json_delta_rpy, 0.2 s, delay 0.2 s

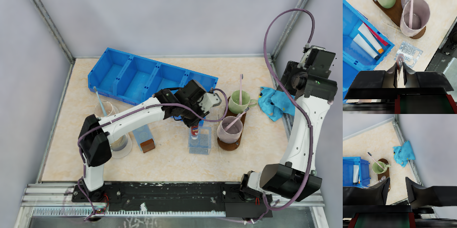R 310 -431 312, 67 -27 -69, -38 -92 -1, 49. L 254 -104 166, 22 -54 -81, -92 -40 2, 14. Camera -159 -26 964, 49 2 -87, 0 -100 -3

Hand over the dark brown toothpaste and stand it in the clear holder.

{"right": {"grip": 0.57}, "left": {"position": {"x": -0.1, "y": 0.1, "z": -5.9}, "grip": 0.00}}
